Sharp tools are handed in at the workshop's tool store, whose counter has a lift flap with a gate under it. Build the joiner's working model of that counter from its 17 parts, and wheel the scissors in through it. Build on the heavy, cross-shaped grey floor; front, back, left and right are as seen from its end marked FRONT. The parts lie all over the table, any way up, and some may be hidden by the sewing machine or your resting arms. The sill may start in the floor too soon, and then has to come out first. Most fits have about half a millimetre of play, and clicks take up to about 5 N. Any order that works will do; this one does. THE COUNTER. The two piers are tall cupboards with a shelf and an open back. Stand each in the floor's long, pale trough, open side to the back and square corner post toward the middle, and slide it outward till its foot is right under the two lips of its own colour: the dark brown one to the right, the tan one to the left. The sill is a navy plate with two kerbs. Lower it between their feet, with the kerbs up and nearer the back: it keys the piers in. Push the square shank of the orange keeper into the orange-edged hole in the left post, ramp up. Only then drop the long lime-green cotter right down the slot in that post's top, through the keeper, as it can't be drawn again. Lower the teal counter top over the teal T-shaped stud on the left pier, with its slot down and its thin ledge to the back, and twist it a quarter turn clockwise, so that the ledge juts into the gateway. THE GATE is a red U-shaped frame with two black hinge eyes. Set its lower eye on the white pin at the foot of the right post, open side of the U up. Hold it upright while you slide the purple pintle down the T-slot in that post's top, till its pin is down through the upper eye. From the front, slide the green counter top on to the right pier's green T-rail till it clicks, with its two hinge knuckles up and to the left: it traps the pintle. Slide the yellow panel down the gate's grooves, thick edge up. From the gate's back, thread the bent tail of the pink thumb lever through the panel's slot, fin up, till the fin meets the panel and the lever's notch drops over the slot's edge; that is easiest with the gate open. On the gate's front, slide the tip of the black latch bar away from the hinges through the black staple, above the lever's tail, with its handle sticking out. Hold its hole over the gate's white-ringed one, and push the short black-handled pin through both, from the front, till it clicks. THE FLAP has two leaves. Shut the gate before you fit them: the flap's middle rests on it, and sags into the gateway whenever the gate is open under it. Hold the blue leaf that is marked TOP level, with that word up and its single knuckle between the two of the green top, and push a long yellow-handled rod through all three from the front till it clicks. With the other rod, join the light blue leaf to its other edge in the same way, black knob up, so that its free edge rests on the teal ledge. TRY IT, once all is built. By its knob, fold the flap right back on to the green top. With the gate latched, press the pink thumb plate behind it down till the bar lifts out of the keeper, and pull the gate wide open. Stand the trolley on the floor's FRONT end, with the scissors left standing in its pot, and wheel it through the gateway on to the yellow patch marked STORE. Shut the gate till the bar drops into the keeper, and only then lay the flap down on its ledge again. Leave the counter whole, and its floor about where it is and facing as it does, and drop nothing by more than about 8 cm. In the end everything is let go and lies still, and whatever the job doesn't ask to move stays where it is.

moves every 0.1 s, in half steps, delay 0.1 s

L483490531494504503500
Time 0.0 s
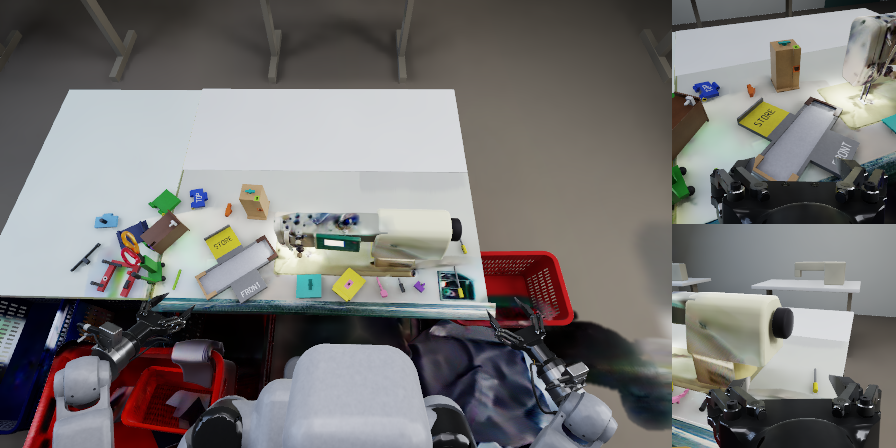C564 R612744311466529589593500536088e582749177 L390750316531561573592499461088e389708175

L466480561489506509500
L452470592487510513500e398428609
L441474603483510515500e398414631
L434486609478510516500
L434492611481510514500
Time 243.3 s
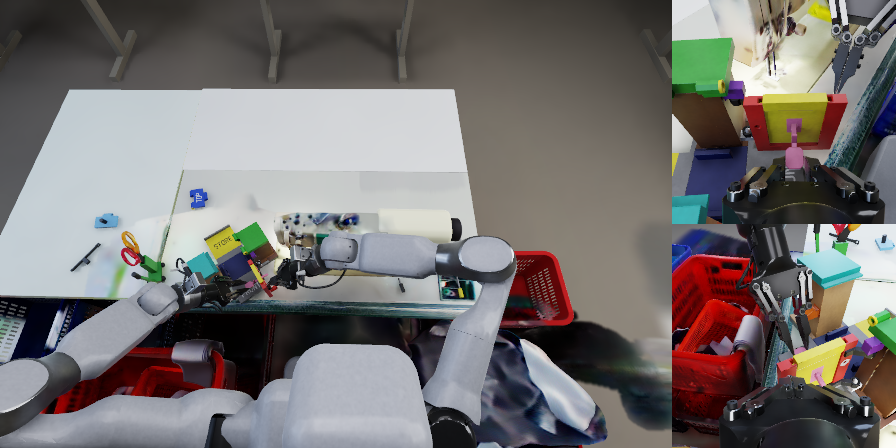C564 R445762328427568489484499599000e583681316 L430774332554577536553502415020e373650244

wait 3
L500504498
L498506496498498498490
L502504498
L506502501
L508502501
L500500500
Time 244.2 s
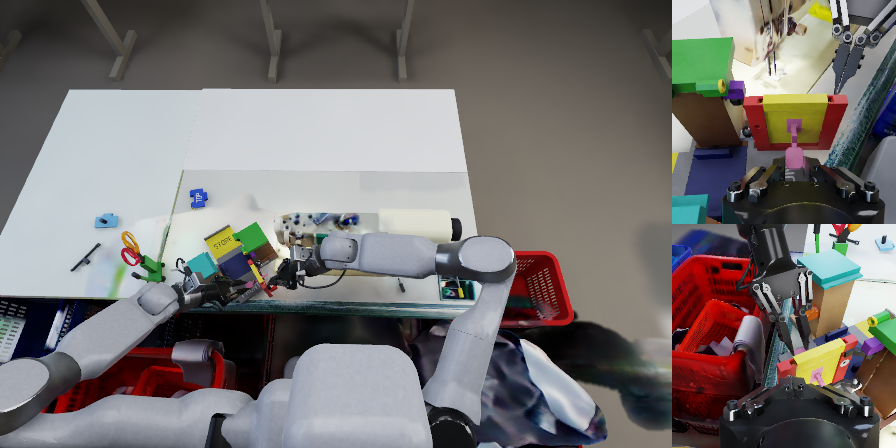C564 R445762328427568489484499599000e583681316 L431774332554577536553502415020e373650244

L500500500
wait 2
L500502496
L499504492500498502490
L499504494
L499502494
L498502496
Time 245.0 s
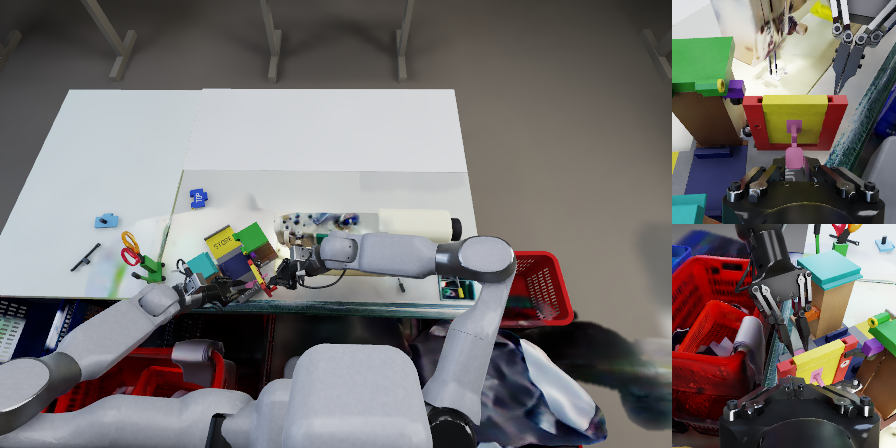C564 R445762328427567489484499599000e583681316 L431774332553577536554503416020e373649244

L498502496
L498502496
L500502496
L500502496
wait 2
L504500498
L506498503
L510498503
L512498505
L511496507
L513496507
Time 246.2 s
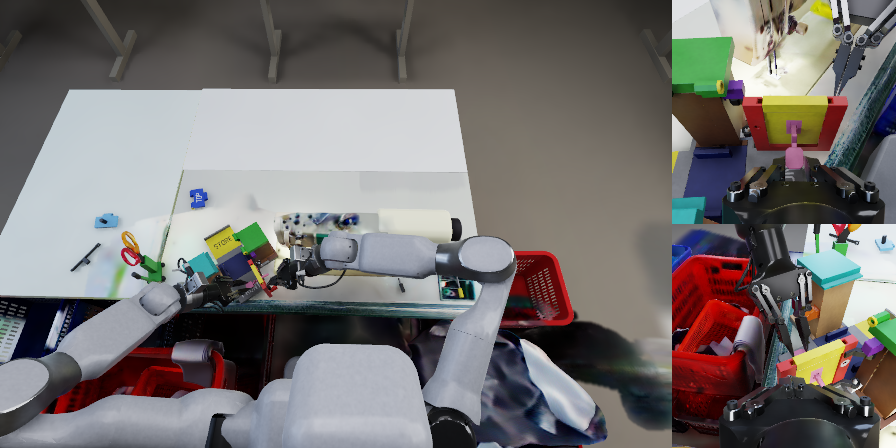C564 R445762328427568489484499599000e583681316 L431774332552578536554502416020e373649244

L515496509
L515496509
L513496507
L506502505
L504506504
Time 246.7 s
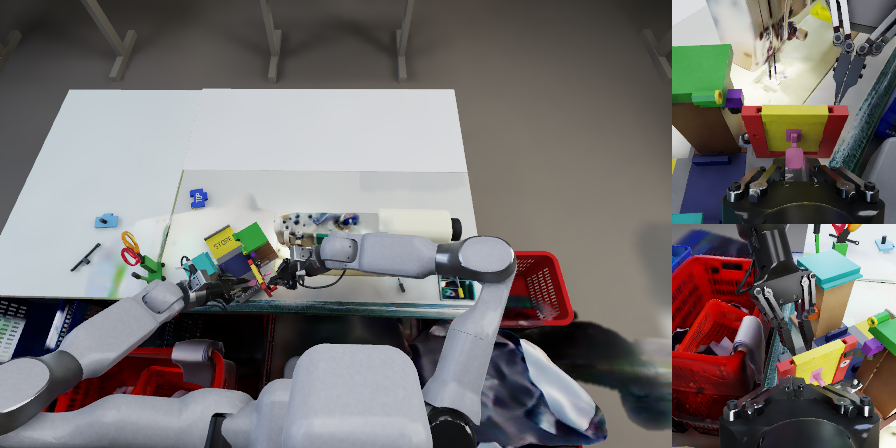C564 R445762328427568489484499599000e583681316 L433774333552577536554502416020e373650245

L504504502
hold
L500500500
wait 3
L500498502500500500514
L498498504500500500511
L500498504502500500509
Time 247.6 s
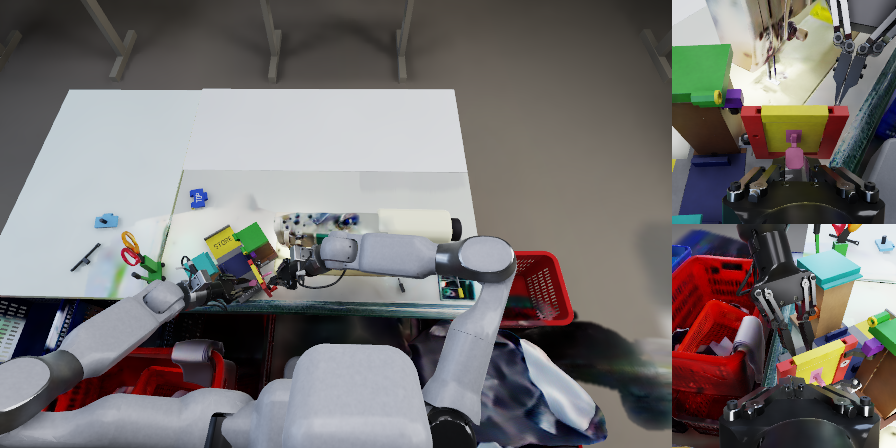C564 R445762328427567489484499599000e583681316 L433774333553577536554502416024e373650245

L498498504
L498498504
L498498504
L497498506
L498498504
L500498504
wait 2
